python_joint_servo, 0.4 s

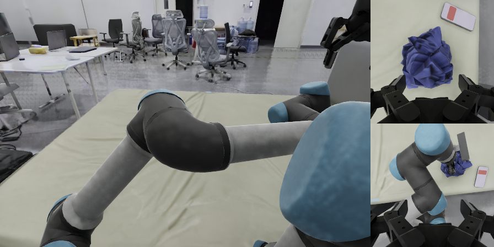R joints -206 -103 64 -50 -90 -19, 329 -323 583, 0 0 -100, -12 -99 0, 85. L joints -246 -46 53 -111 -109 16, 396 -430 218, -20 -34 -92, -97 -7 24, 85. Camera -143 6 692, 85 9 -52, 11 -99 0
right.servo_j([-3.587, -1.806, 1.109, -0.877, -1.575, -0.327])
right.gripper.move(0.085)
left.servo_j([-4.287, -0.801, 0.920, -1.929, -1.896, 0.272])
left.gripper.move(0.085)

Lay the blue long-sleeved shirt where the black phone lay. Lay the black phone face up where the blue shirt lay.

finish()
